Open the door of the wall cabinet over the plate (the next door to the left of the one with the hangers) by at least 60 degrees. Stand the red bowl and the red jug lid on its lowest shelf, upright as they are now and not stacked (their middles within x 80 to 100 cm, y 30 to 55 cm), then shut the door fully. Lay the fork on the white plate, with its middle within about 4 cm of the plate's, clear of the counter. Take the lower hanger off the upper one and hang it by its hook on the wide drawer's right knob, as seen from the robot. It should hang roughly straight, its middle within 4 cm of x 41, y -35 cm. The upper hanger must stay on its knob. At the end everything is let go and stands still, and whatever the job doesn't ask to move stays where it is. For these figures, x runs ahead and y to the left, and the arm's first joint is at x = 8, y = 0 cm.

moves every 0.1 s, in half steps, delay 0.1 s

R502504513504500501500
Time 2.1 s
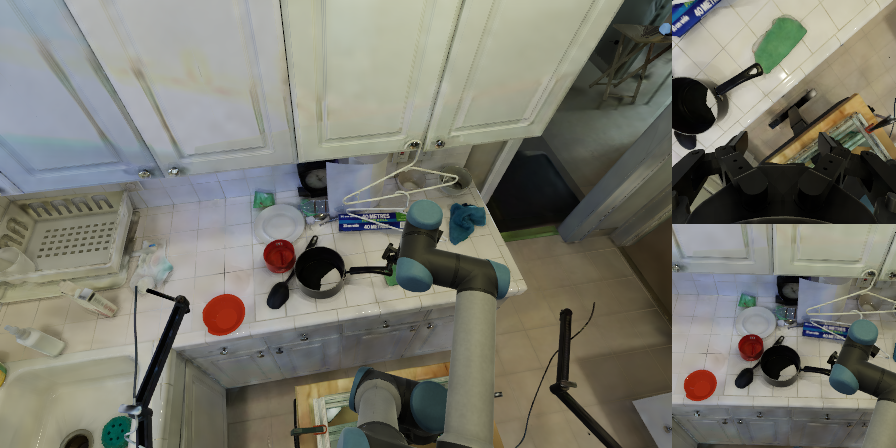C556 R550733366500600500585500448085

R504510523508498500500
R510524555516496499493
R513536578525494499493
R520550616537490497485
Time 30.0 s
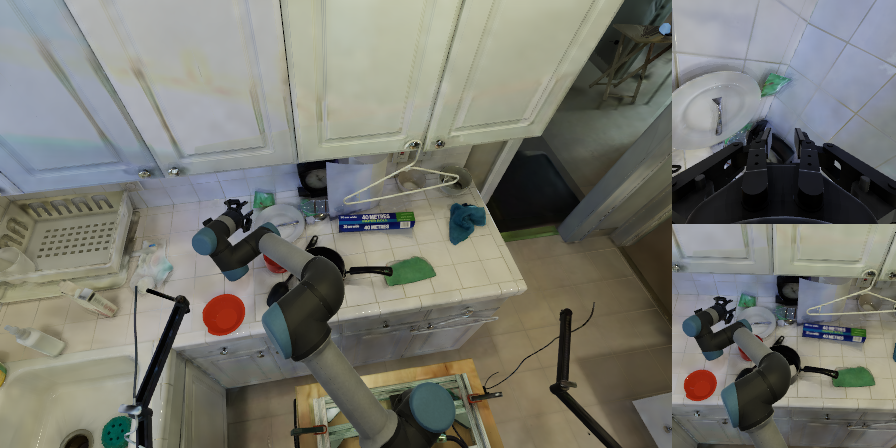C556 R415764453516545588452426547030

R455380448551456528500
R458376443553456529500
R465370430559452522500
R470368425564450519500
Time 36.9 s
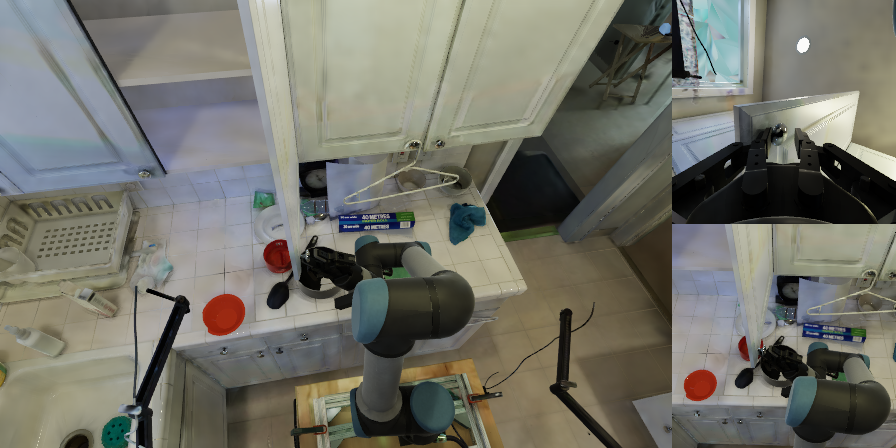C556 R488683354439421494579438506030

R518498502
R508496500
hold
hold
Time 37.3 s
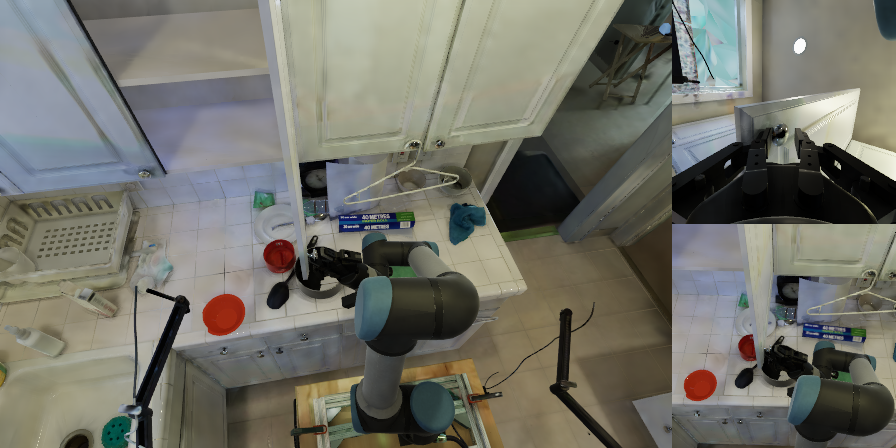C556 R490683355439421493578438508030

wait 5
R502510500
R502522500
R518552503496498501500
R531572508491496502500
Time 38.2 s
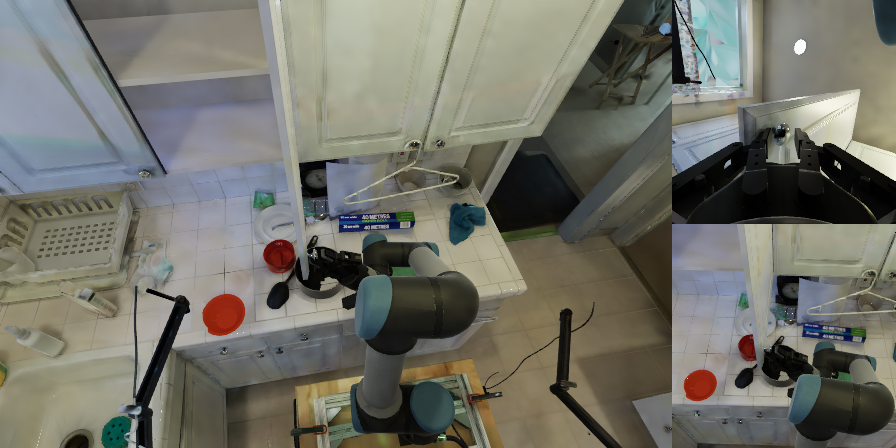C556 R491686354439421493578438508030

R522572523464486505500
R500556533441476509500
R478546540420468511500
R471546543418466512500
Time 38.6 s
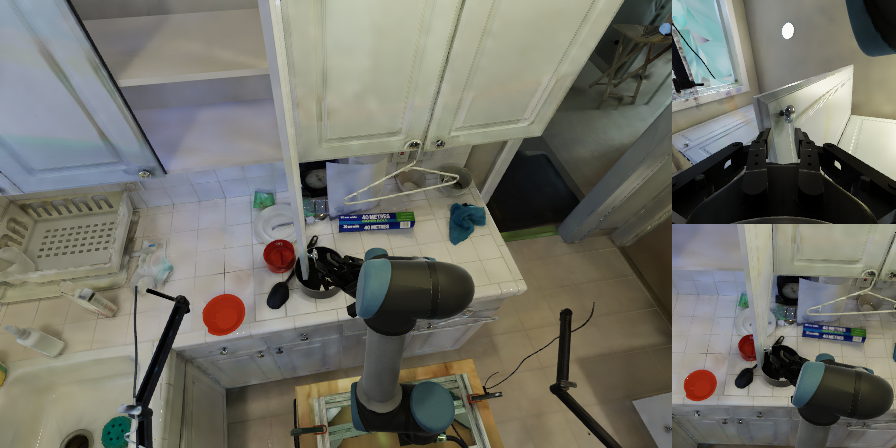C556 R492697359442419509578449535030

R461550543416464514500
R455552544416464514500
R443556542416464514500
R437556543416464514500
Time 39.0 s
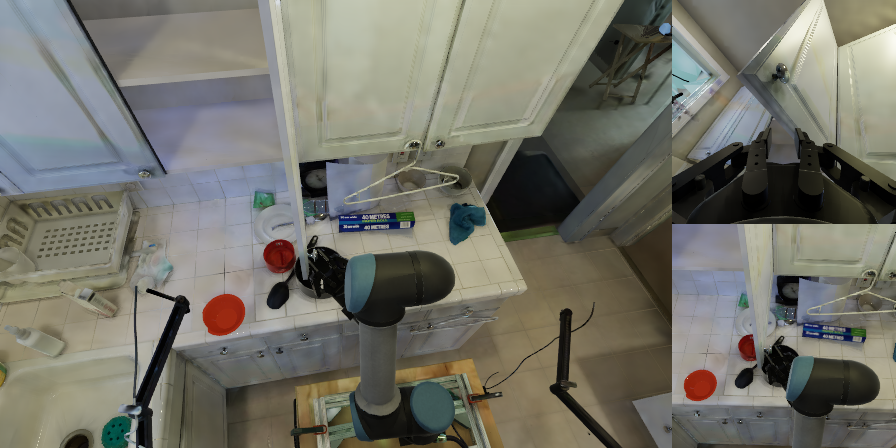C556 R485705367444427538569483570030

R423562540415466516500
R415568538415468516500
R397578537413474516500
R387584535411478515500
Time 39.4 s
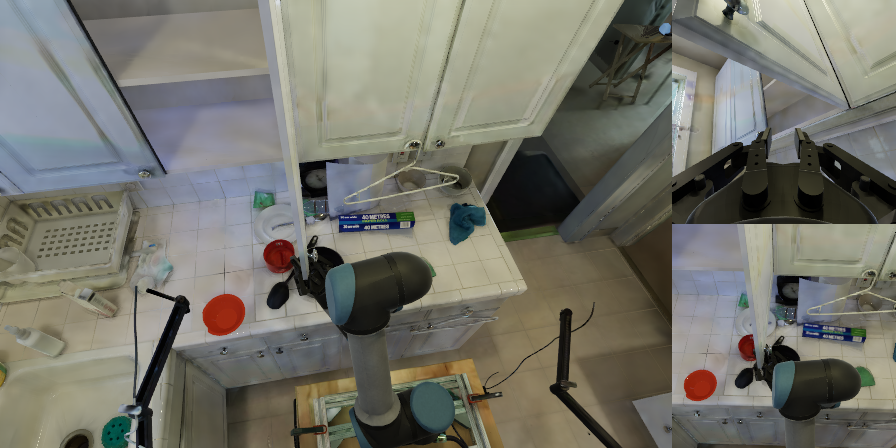C556 R471716374441447561553531579030

R374590530412486511500
R370594527417492508500
R366596520425502499500
R367596515427508496500
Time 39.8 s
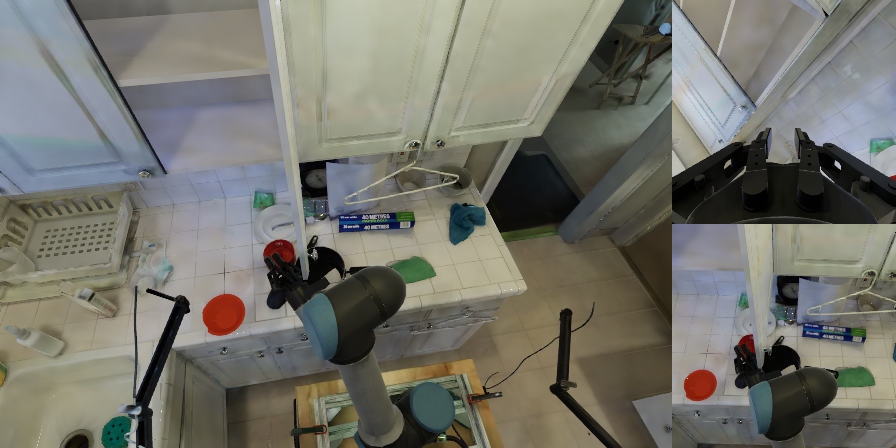C556 R448733380439481577547570554030

R369596505435516487500
R369596501438522482500
R377592492451526470500
R385590485454528464500
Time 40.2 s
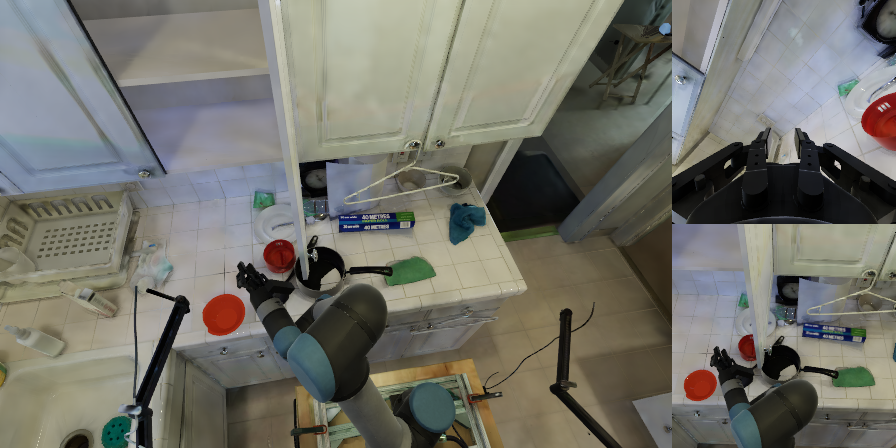C556 R425750381450520584560578517030

R398582478463526458500
R405576475468524455500
R416570473475520450500
R420568470477518449500
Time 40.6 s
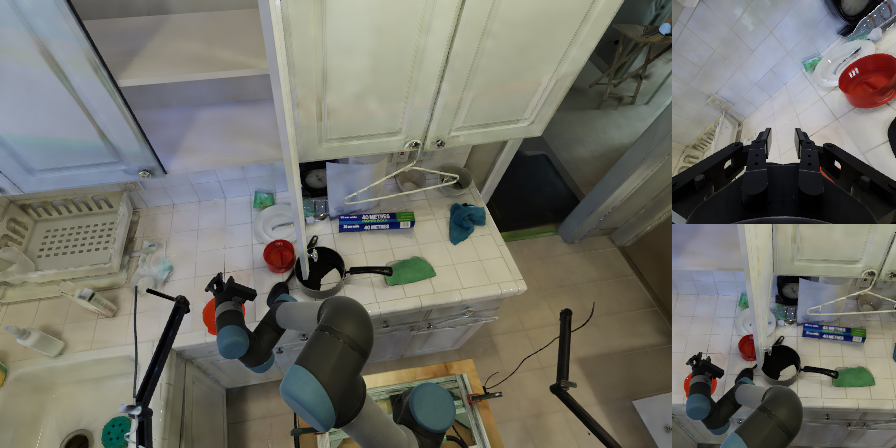C556 R408764377474548583580559491030

R427564467480516447500
R431562466482514447500
R438558463482510447500
R442556462482508447500
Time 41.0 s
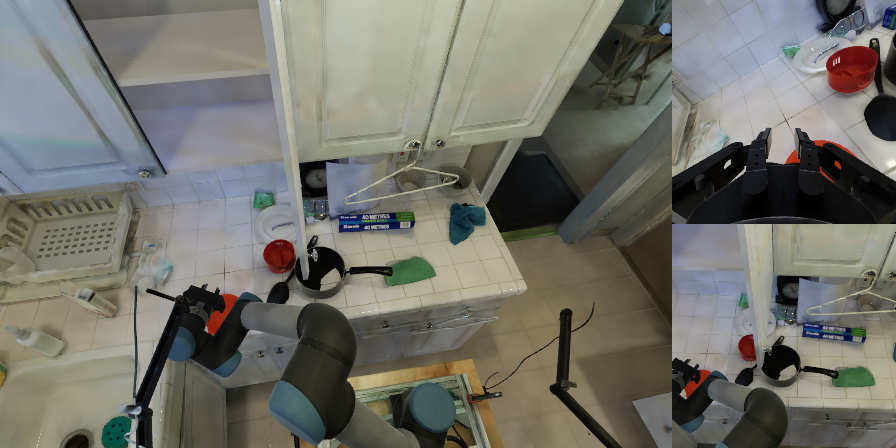C556 R396774372500563578593528477030

R448554455482508447500
R452556454482508447500
R459556447481508449500
R464558444481508449500
